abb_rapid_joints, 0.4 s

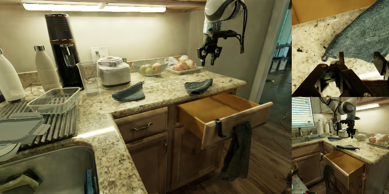R joints -1 19 -7 -98 4 118 15, 642 -86 137, 0 -1 -100, 42 91 -1, 52. Camera 149 697 312, 76 -51 -40, -57 -82 -4
MoveAbsJ [-1.3,19.3,-7.4,-98.4,3.6,117.6,15.0], vmax, fine, tool0;
g_MoveTo 52.5;

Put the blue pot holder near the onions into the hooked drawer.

MoveAbsJ [-0.9,20.7,-7.7,-100.5,4.0,121.0,15.7], vmax, fine, tool0;
g_MoveTo 52.2;
